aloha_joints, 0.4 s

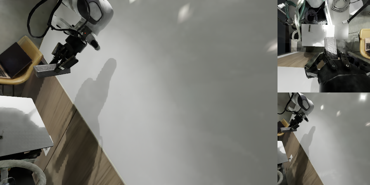R joints -2 -2 16 -130 4 112 8, 416 120 261, -29 0 -96, -6 100 2, 47. Camera 138 -455 501, 84 49 -24, 53 -66 53
[-0.034, -0.037, 0.276, -2.270, 0.071, 1.951, 0.147, 0.53]

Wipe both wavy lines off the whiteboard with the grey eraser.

[-0.070, 0.110, 0.233, -2.212, 0.030, 1.767, 0.089, 0.07]
